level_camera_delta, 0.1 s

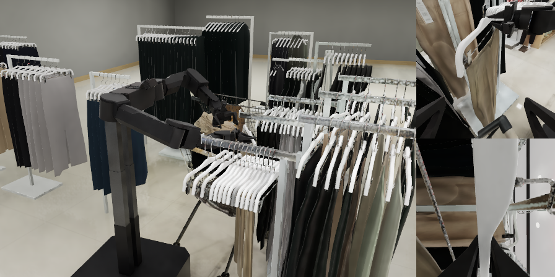R 216 610 1657, 100 -1 -4, -1 -100 0, 13. L 117 635 1963, 36 28 -89, -93 7 -35, 99. Camera 1793, 0 34 94, 100 0 0

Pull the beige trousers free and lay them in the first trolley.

R500500500500500500487 L497513517496498506500
